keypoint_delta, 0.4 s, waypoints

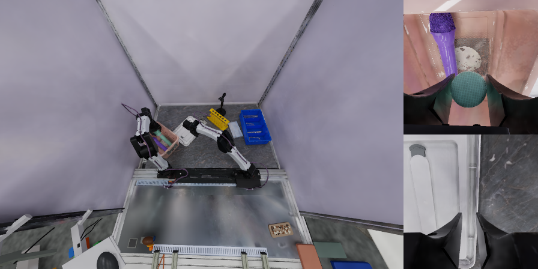R -84 900 520, 15 84 52, 77 23 -59, 22. L -411 821 486, -18 97 17, 65 -1 76, 45. Camera 955, -3 87 49, 100 4 0

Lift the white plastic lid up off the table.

R501502497504501501509501494 L507555494410468508469466575
